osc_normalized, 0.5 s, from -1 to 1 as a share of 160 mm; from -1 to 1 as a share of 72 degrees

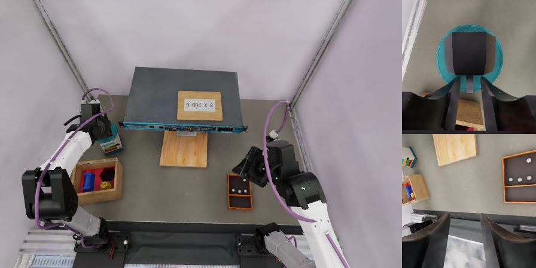R 185 -195 279, 61 36 -71, -15 -83 -54, 46. L 410 366 154, 64 25 -72, 36 -93 0, 32. Camera -140 -46 964, 57 -1 -82, 2 -100 3

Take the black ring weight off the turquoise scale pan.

[0.000, 0.000, 0.000, 0.000, 0.000, 0.000, -0.05, -0.003, -0.005, -0.005, -0.003, 0.003, 0.001, 1.00]
